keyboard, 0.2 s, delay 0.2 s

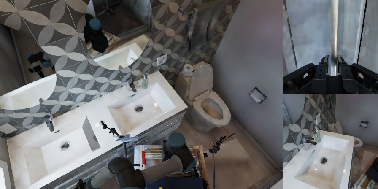R -478 1580 179, -34 52 78, -27 -85 46, 17. Camera 1472, 0 85 53, 100 0 0

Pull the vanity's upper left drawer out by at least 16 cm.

> d6 s10 x1
